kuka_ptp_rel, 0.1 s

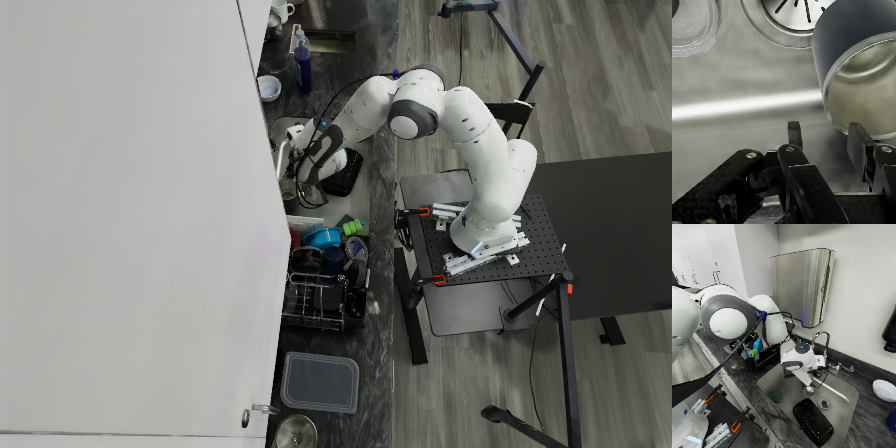R joints -36 46 9 -112 27 183 -40, 597 -346 138, 40 -14 -91, 35 94 1, 35. Camera 524 559 1489, -5 -44 -89, -99 12 0

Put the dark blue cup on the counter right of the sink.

PTP_REL {A1 -0.26, A2 0.06, A3 0.35, A4 -0.18, A5 0.05, A6 0.41, A7 -0.09}
GRIP(34.9)
